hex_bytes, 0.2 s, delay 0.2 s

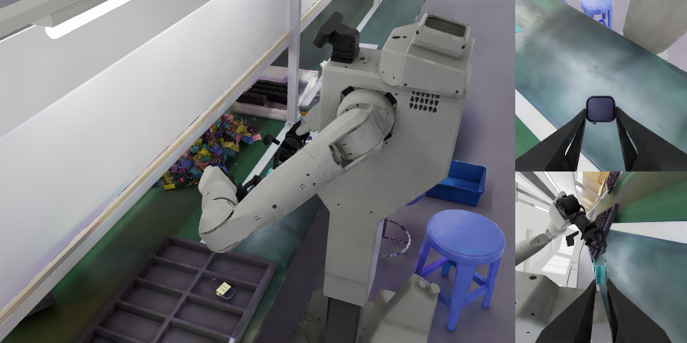R 75 1181 1763, -46 22 -86, -27 89 37, 18. L -20 1236 1567, 57 80 19, 26 5 -96, 45. Camera 1304, 0 56 83, 100 0 0

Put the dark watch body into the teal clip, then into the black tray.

7297AE8598148FA876FFF82E8337978C57DF7BEFFF
